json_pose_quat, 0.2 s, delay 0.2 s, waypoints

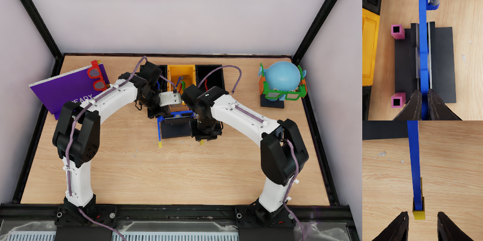R 254 -95 112, 0 0 -100, 9 -100 0, 28. L 361 35 109, 6 -50 -87, -100 -9 -2, 7. Camera -164 -6 964, 50 -1 -87, 0 -100 1
{"right": {"position": [0.254, -0.095, 0.112], "rotation": [0.002, -0.999, -0.047, -0.002], "gripper": 0.028}, "left": {"position": [0.361, 0.035, 0.109], "rotation": [0.168, 0.713, -0.651, 0.197], "gripper": 0.007}}

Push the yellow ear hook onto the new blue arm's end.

{"right": {"position": [0.253, -0.092, 0.092], "rotation": [-0.001, -0.999, -0.051, 0.001], "gripper": 0.027}, "left": {"position": [0.348, 0.048, 0.085], "rotation": [0.165, 0.728, -0.648, 0.150], "gripper": 0.001}}
